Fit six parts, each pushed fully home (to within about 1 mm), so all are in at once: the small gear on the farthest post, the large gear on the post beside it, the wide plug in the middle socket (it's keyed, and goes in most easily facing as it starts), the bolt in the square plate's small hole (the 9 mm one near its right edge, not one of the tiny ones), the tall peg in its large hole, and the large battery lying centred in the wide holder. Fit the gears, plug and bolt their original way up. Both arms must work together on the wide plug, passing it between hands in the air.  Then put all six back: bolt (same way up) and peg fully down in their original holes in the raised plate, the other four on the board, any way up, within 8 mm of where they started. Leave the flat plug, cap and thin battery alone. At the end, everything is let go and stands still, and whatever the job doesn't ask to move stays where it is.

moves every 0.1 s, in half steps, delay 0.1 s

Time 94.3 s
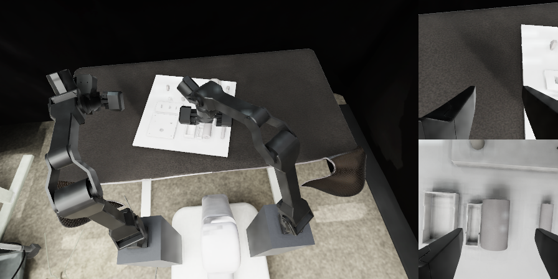C561 R496685370499593536600503496067 L406662383505565576600499495038

R518396484565466503519
R517396481563468502500
R520420480546478501500
R518442480529484500500
R512474488512494499500
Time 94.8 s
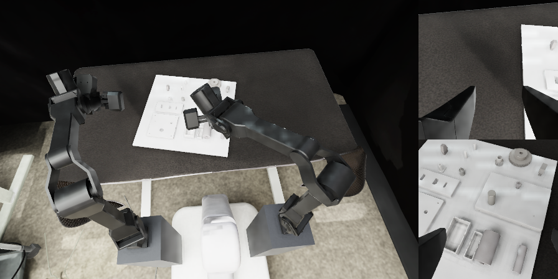C561 R499663367483569570597501523084 L406662383505565576600499495038

R504494495
hold
hold
hold
hold
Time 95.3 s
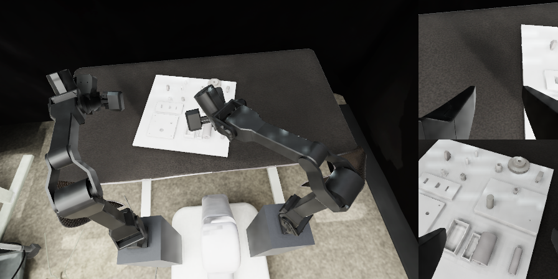C561 R500662366482568572597500524084 L406662383505565576600499495038

hold
hold
hold
hold
hold
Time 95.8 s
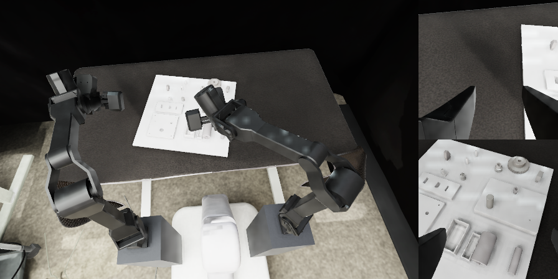C561 R500662366482568572597500524084 L406662383505565576600499495038

hold
hold
hold
hold
hold
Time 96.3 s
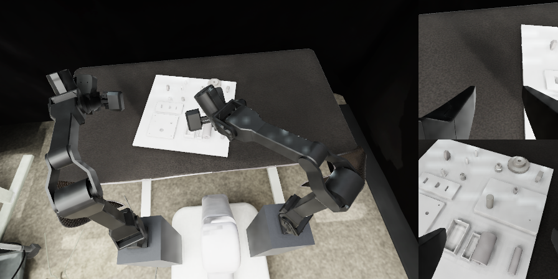C561 R500662366482568572597500524084 L406662383505565576600499495038

done
